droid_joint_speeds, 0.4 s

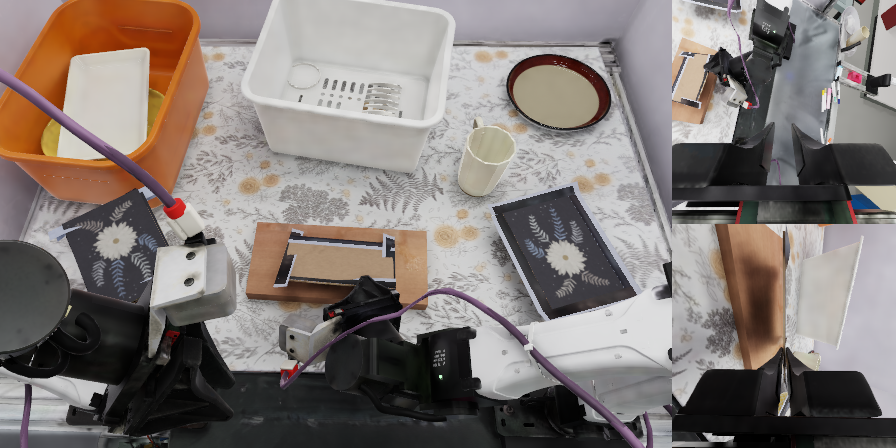R joints 89 83 35 3 50 -35, 151 -14 110, 78 44 -45, 51 -4 86, 3. L joints -103 49 82 -69 -7 -30, -41 111 343, -4 -81 -59, -92 -20 33, 26. Camera -118 8 775, 48 2 -88, 3 -100 -1

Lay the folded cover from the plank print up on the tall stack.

[-0.05, -0.04, 0.16, -0.24, -0.17, 0.18, 1.00, 0.00, 0.00, 0.00, 0.00, 0.00, 0.00, 0.72]
